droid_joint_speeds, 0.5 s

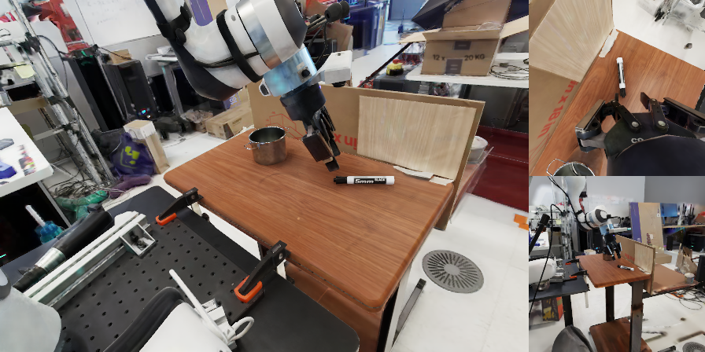R joints 5 26 -10 -128 -52 161 -77, 574 -71 68, 22 -35 -91, -85 -53 0, 53. Camera 162 -357 361, 52 66 -54, 72 -68 -13

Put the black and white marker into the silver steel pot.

[0.00, 0.06, -0.02, 0.03, -0.07, 0.07, -0.01, 0.44]
